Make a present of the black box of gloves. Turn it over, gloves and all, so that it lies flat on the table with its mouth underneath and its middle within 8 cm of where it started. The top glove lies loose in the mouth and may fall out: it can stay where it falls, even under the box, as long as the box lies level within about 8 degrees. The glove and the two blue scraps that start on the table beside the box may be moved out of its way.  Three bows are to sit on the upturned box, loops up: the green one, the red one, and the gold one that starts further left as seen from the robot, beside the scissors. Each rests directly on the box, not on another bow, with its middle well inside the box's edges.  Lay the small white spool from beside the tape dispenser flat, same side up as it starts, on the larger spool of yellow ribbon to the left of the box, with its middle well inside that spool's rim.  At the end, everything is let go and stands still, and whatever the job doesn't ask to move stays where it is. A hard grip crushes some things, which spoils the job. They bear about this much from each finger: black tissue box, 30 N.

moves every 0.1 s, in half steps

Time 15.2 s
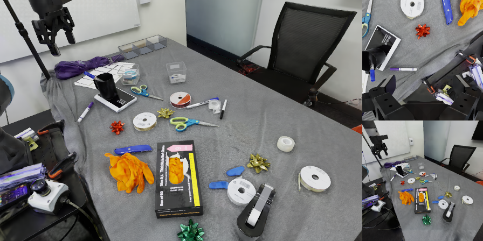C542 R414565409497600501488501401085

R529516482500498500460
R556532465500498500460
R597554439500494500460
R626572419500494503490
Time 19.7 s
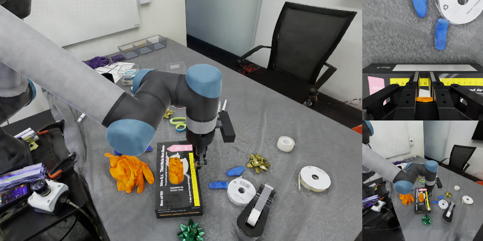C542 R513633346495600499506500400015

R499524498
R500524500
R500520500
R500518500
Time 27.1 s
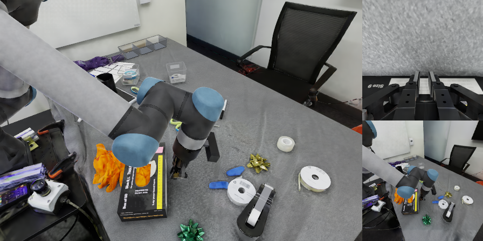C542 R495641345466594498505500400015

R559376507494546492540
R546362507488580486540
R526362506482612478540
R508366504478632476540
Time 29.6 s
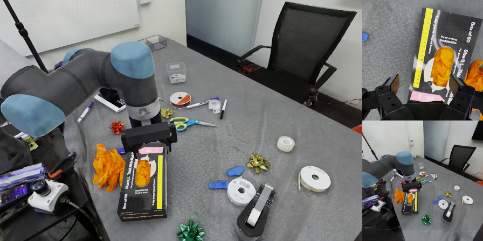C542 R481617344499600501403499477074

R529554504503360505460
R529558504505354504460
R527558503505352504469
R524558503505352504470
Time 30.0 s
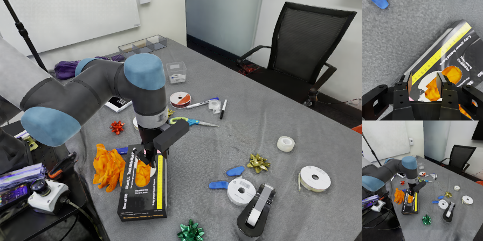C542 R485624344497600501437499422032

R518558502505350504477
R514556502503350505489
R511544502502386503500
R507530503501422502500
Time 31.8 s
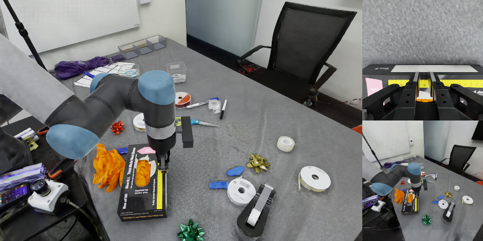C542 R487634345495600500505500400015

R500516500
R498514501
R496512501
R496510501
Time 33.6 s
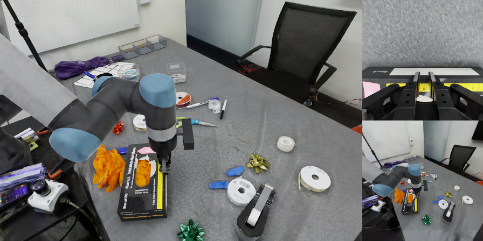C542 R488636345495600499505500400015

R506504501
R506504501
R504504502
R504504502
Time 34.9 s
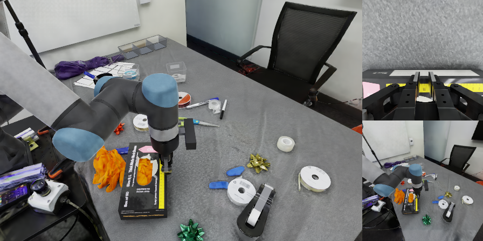C542 R490636345495600499505500400015

R504506502
R508506501
R511506502
R514506502
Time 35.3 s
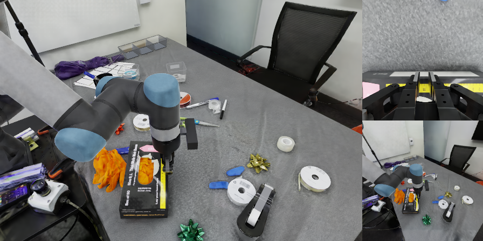C542 R491636345495600499505500400015

R514508502
R517508503
R517510503
R517512503
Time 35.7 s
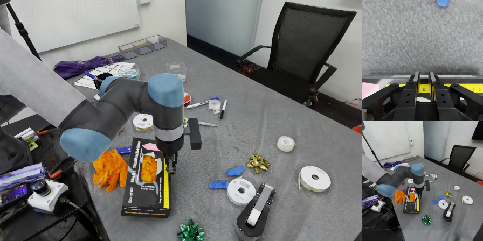C542 R493636345495600499505499400015

R514512502
R512512504
R510512503
R505512504
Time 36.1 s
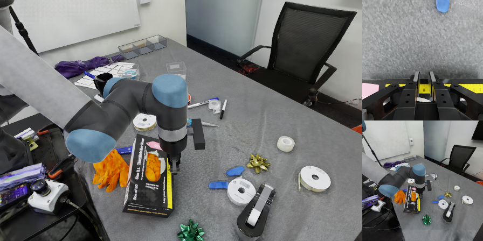C542 R495637345496600499505499400015

R502510503
R500508503
R497508502
R495508503
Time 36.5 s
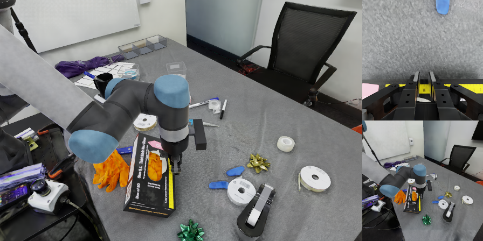C542 R496637345496600499505499400015

R495508503
R495506503
R495506503
R494506502
R497508502
R500510503
R502512503
R504514502
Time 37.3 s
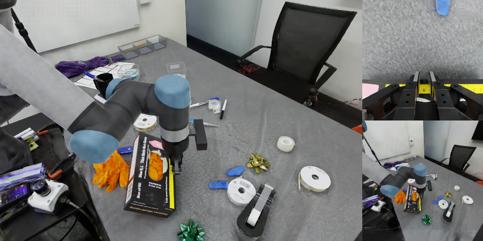C542 R497637345496600499505499400015

R505516504
R505516504
R505518504
R505518504
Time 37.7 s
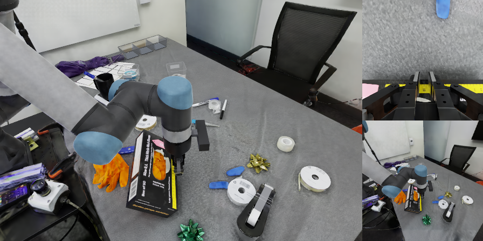C542 R498638345496600499505499400015

R505518504
R505518504
R505520504502500506500
R502522503501500512500
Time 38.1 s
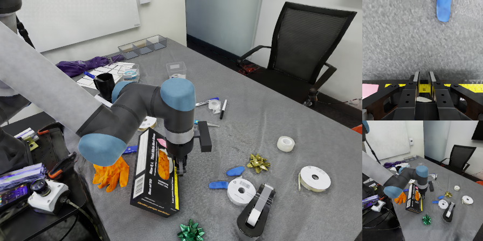C542 R499639345495600499505499400015

R500524503501500516500
R494526502501500522500
R484524501500500524500
R476524500498500526500
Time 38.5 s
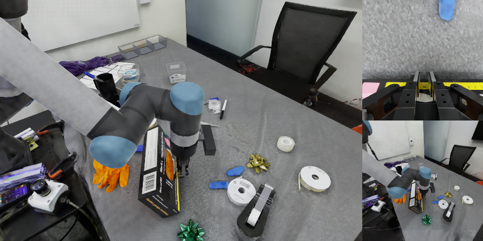C542 R499642345488599499505500400015

R466520500500500527500
R457518498498500526500
R453514499498500526500
R452512497498500526500
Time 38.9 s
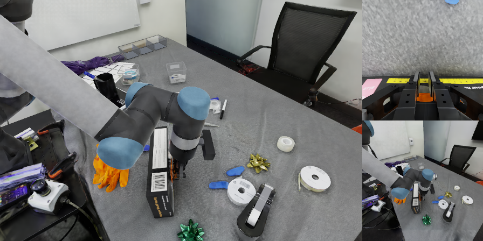C542 R495645345478597499505500400015

R452510497499500523500
R454508498501500522500
R462506498500500517500
R469504497500500514500
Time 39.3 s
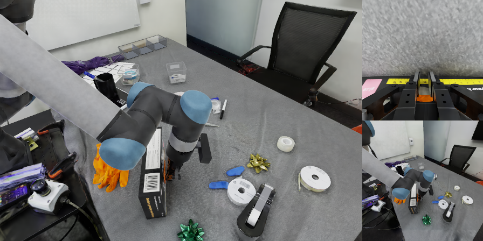C542 R489646345469595499506500400015

R477502499500500510500
R484502499500500507500
R489500498
R493500497
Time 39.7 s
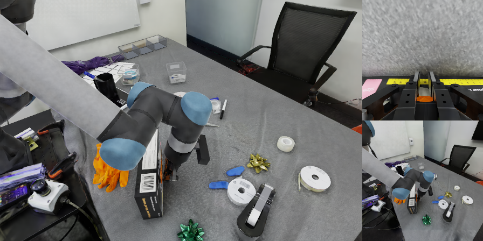C542 R487646345466594498506500400015

R496500498
hold
hold
R519482499
R539464500
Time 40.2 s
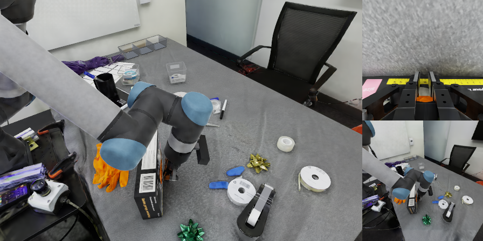C542 R488645345466594499506500400015

R557426501499506498540
R568396503499510498540
R559372505491546491540
R548356506487580485540
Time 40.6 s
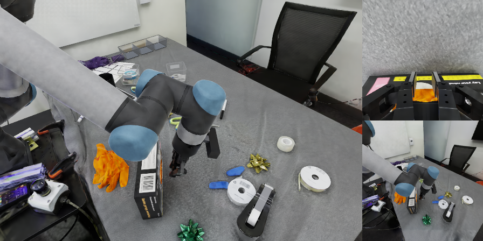C542 R494635345466594500499499400032

R528354505479612478540
R510358503477632474540
R481382501475644471532
R457404498475648471530
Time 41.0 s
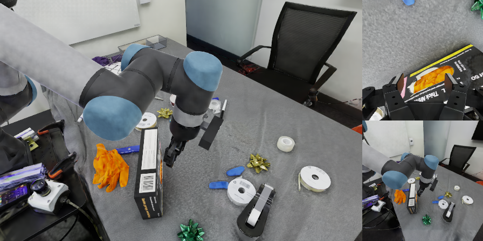C542 R496620345476597505449492414067

R427440497475650471524
R403468495475650468511
R393490494477642470500
R389504495479632473500
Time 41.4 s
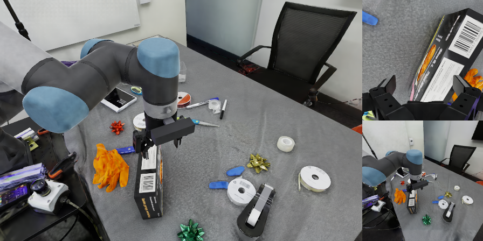C542 R486615344491600504408494460085

R414506496485596479500
R442504497490564485500
R467500499494536492500
R484498499497518495500
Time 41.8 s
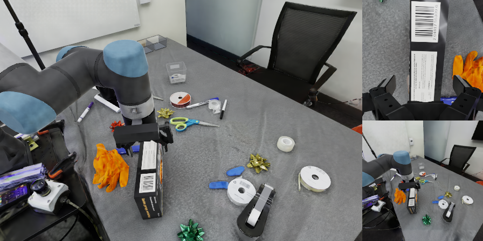C542 R477616344499600501400499492085

R493496500498508497500
R497496500
R497496500
R500496500
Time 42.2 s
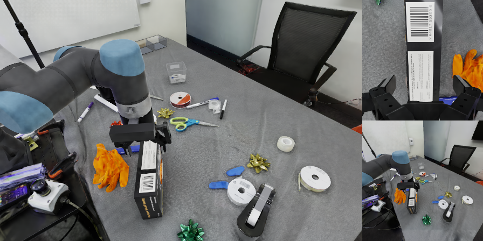C542 R477616344500600500400500495085

hold
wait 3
R501510502
R501520502
R503536500501500502491
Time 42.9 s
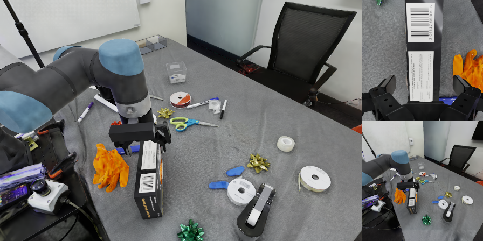C542 R477616344500600500400500495085

R501550502501500502491
R501552502501500502479
R500552503501500502479
R500542503501500502485
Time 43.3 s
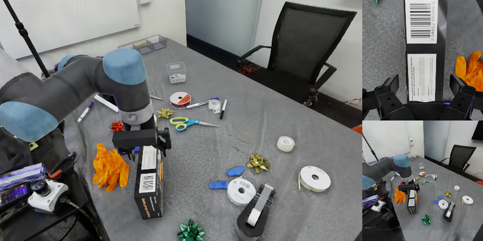C542 R477621344500600500400500495072

R500532503501500502488
R510522503501500512500
R520512503501500522500
R533506506498500536500
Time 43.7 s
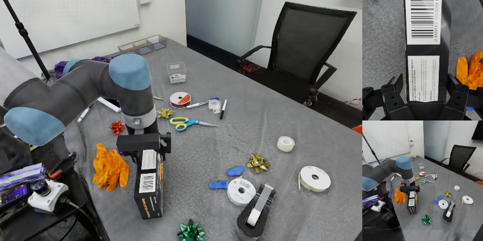C542 R478623344498600500400498495064

R543502506498500546500
R551502506498500553500
R555504505497500556500
R555506505496500554500
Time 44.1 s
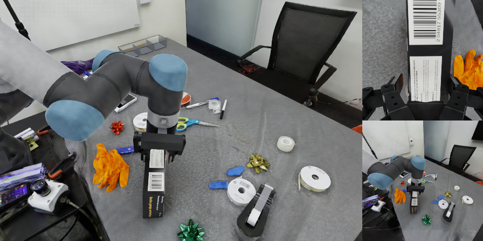C542 R484623344476597499403476495064

R553510507497500551500
R552514508497500548500
R551516506497500548500
R548520506498500546500
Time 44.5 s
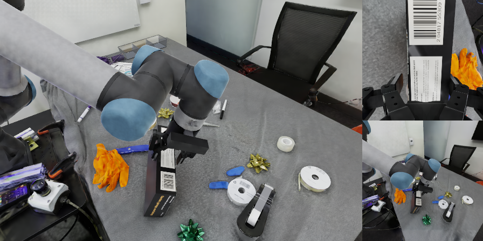C542 R490624345457590498410457495064

R546522507497500544500
R543528506497500541505
R539532507498500538505
R535536505498500536511
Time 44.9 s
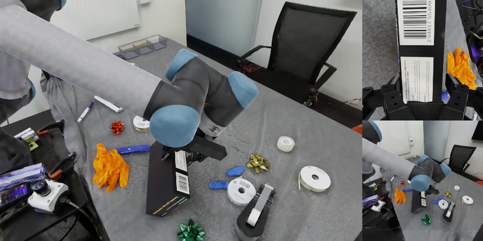C542 R495627345442581497419442496066

R532540504499500533511
R529544504500500527514
R528546505499500523513
R526548506498500518512
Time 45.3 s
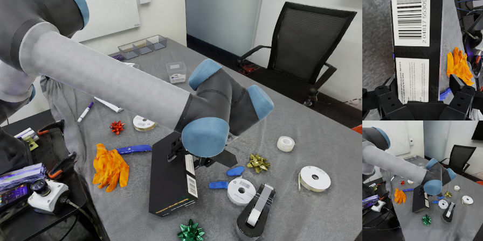C542 R499631345433574497426433496077

R526548506499500516510
R526548506499500513506
R526548506500500510500
R525542504500500507500
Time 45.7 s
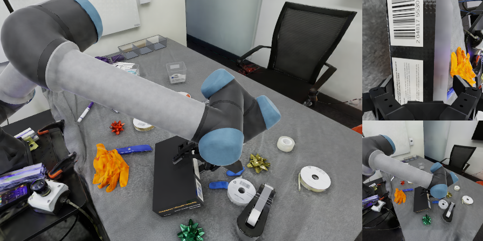C542 R502636345429570497430429496085

R523538506
R522530504
R521526505
R518520505
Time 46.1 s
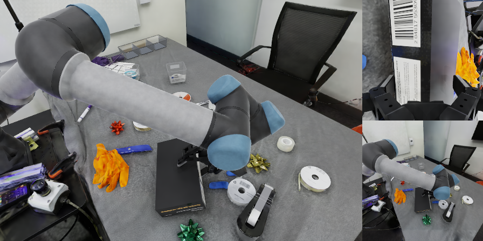C542 R505639345428570497430428496085

R516518506499500498500
R513514505
R512512506
R509510506
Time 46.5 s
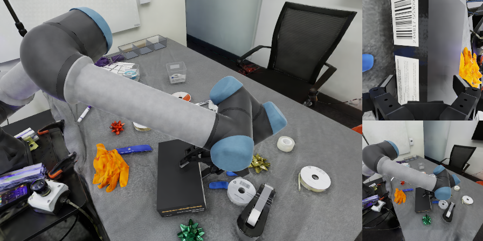C542 R507640345429570496430429496085

R506508505
R503508505
R502508503
R501506504
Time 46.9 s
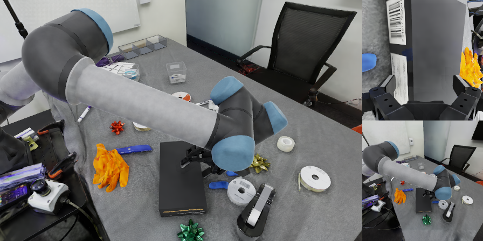C542 R507641346429570496430429496085

R500506503
R500504503
hold
hold
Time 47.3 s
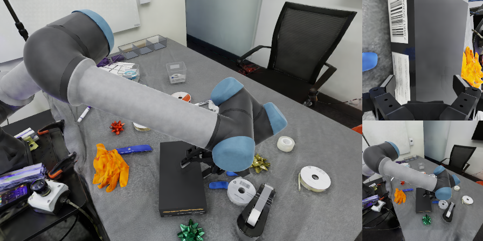C542 R508641346429570496430429496085

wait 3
R512464499501500492500
R522430499501500484500
R521394478503500459500
R514368454504500439500
R503392400503500424500
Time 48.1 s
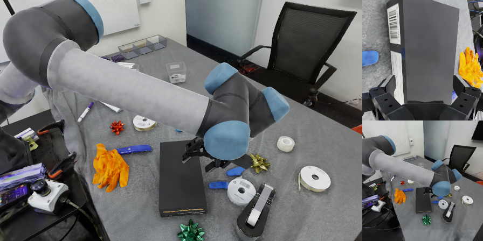C542 R510634345436577497423436496085

R490424353505498416500
R481460316504498414500
R476486292502498413500
R474524296503500417500
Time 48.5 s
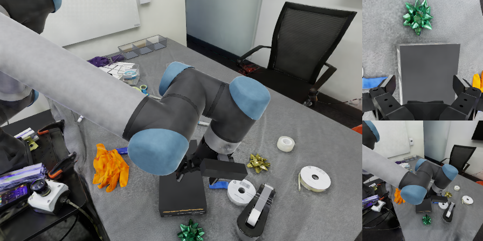C542 R509626324470595499405470494085

R475556305503500420500
R478584350502500440500
R483600392500500458500
R487578433498500477500
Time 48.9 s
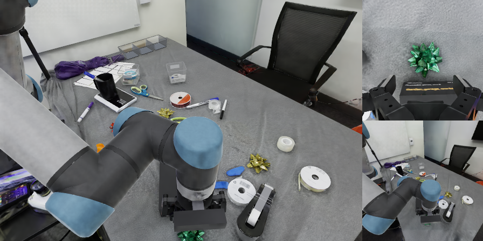C542 R507635305496600501400496494085

R491556462499500488500
R493532480
R495518489
R497510495
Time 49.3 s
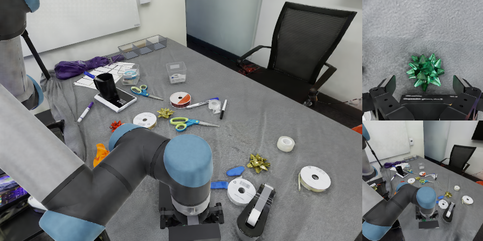C542 R506640302500600500400500494085

R495506496
R496504498
R497502500
hold
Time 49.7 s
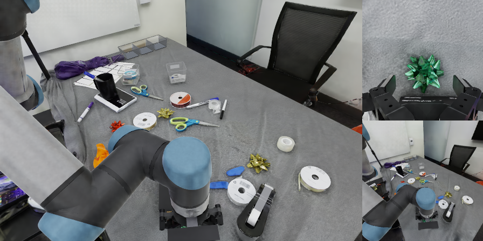C542 R506641302500600500400500494085

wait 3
R499510498
R498522497
R498536497
R500548497
R500546497
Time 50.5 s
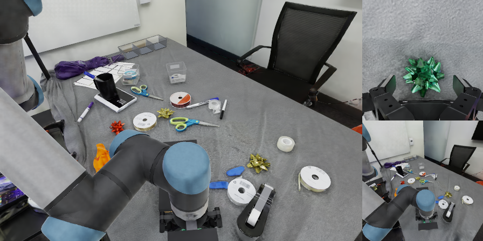C542 R506645301500600500400500494085

R500540500
R500530500
R500520500
R500512500
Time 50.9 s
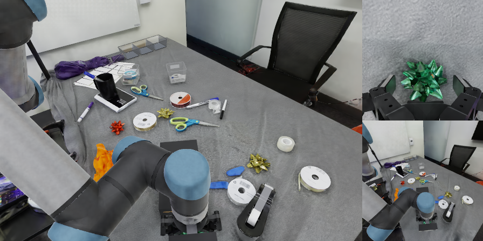C542 R506648301500600500400500494085

R500506500
hold
hold
hold
hold
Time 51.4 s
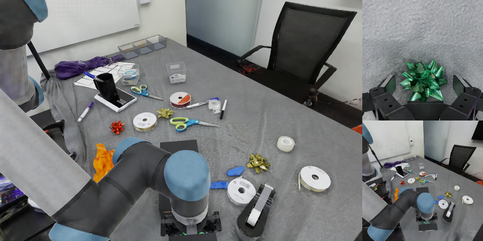C542 R506649301500600500400500494085

R500500500500500500460
R500500500500500500460
R500500500500500500460
R500498500
